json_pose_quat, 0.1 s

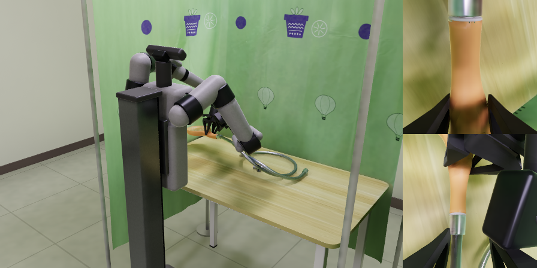R 422 45 179, 25 43 -87, 95 -27 14, 41. L 443 142 120, -46 -7 -88, -83 38 41, 37. Camera -1067 -1057 823, 72 60 -34, 64 -77 0
{"right": {"position": [0.422, 0.045, 0.179], "rotation": [0.094, -0.760, -0.596, -0.241], "gripper": 0.041}, "left": {"position": [0.443, 0.142, 0.120], "rotation": [0.216, 0.548, -0.801, -0.105], "gripper": 0.037}}

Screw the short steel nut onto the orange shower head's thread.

{"right": {"position": [0.426, 0.034, 0.189], "rotation": [0.081, -0.755, -0.603, -0.245], "gripper": 0.042}, "left": {"position": [0.444, 0.144, 0.121], "rotation": [0.211, 0.548, -0.803, -0.104], "gripper": 0.000}}
